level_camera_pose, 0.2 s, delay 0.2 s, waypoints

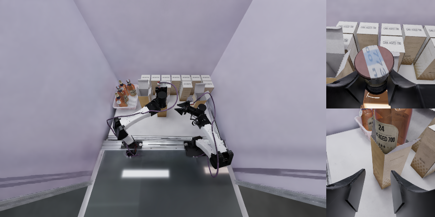R 126 647 415, -87 1 49, 49 2 87, 46. L -9 562 537, -4 1 100, 100 -3 4, 32. Camera 956, 1 85 53, 100 -1 0
R531662354413501549549502587046 L498641384496501600600497504032

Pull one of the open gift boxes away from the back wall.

R532661354413501549549501587046 L498655384496501600600497504000
